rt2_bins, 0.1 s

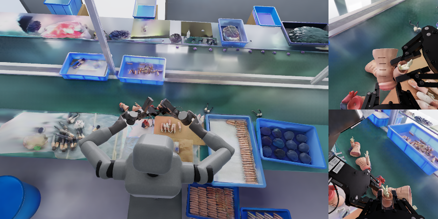R 523 -6 142, 57 67 -48, 81 -57 18, 19. L 525 14 87, 54 -69 -49, -75 -66 9, 33. Camera -167 -36 1328, 49 0 -87, 5 -100 2

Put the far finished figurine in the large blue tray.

0 130 129 128 128 128 128 255 128 127 128 128 129 127 0
